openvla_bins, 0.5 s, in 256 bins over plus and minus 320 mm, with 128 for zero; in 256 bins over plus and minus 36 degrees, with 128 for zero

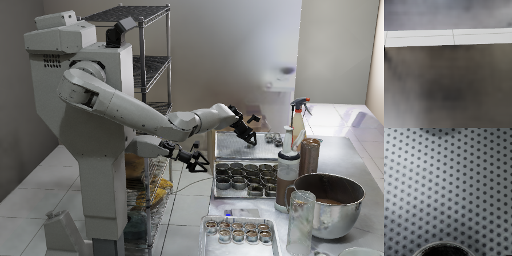R 303 70 2262, 56 66 50, 40 32 -86, 54. L 70 192 2218, 91 41 -2, -17 33 -93, 89. Camera 873, 0 -94 -34

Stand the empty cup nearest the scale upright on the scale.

129 127 127 128 129 128 0 128 128 128 128 128 128 252
